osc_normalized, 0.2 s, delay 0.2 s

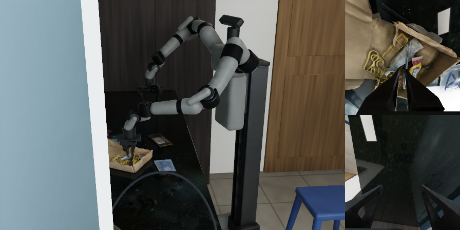R 292 -381 128, -3 0 -100, 100 0 -3, 90. L 536 83 33, 0 1 -100, -94 35 1, 14. Camera 935 1691 827, -33 -88 -34, -94 35 0

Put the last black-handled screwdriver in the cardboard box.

[0.000, 0.000, 0.000, 0.000, 0.000, 0.000, -0.99, -0.001, -0.002, 0.004, 0.000, 0.000, 0.000, 0.66]
